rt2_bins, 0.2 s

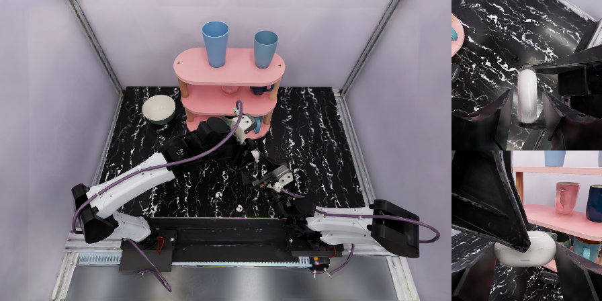R 199 -58 284, 77 50 39, 53 -85 2, 68. L 207 -49 306, 39 -80 -46, -83 -52 20, 38. Camera -167 14 973, 50 1 -87, 1 -100 -1

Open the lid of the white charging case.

0 128 128 128 128 128 128 173 128 128 128 128 128 128 203
